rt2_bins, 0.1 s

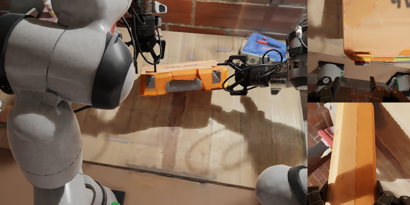R 488 -102 159, 15 94 -32, -65 -15 -74, 79. L 408 148 263, -60 -9 -80, 19 -98 -3, 58. Camera -107 -6 915, 51 14 -85, 15 -99 -8

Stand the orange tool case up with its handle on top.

0 129 128 128 128 129 128 142 125 137 134 131 116 127 0
